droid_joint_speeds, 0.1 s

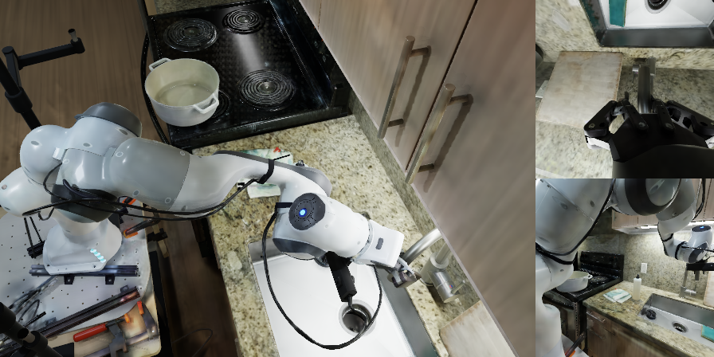R joints -62 35 34 -93 -6 168 -31, 723 -439 276, 68 -20 -70, 12 98 -16, 42. Camera 312 -738 1149, 17 57 -80, 96 -28 0

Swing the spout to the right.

[0.05, 0.45, 0.09, 0.73, -0.01, -0.41, -0.56, 0.52]
